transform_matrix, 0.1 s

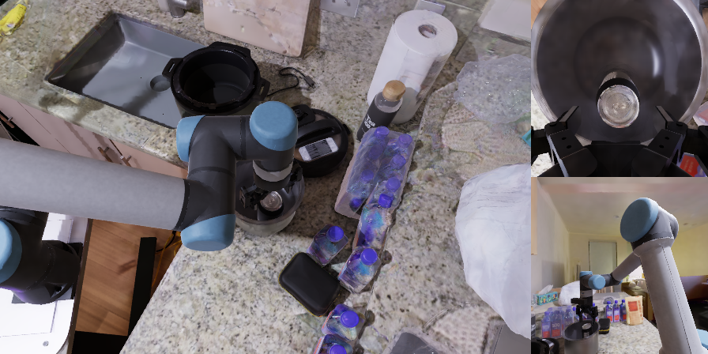R 551 109 154, -1 0 -100, 91 43 -1, 80. Camera 516 -208 878, 3 45 -89, 100 -7 0
matrix: -0.425 0.905 -0.008 0.551 0.905 0.425 0.002 0.109 0.006 -0.007 -1.000 0.154; gripper: 0.080

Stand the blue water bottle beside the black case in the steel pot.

matrix: -0.422 0.906 -0.006 0.552 0.906 0.422 0.002 0.108 0.004 -0.004 -1.000 0.156
